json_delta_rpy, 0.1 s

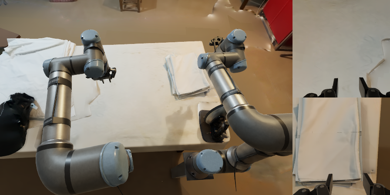R 579 -421 267, 24 2 -97, 12 -99 1, 52. L 448 231 322, -1 -1 -100, -12 99 -1, 36. Camera -87 34 1096, 47 -3 -88, -5 -100 1

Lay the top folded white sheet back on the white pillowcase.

{"right": {"position": {"x": -16.6, "y": 4.8, "z": 10.4}, "rotation": {"roll": 0.1, "pitch": -1.7, "yaw": 0.0}, "grip": 0.68}}
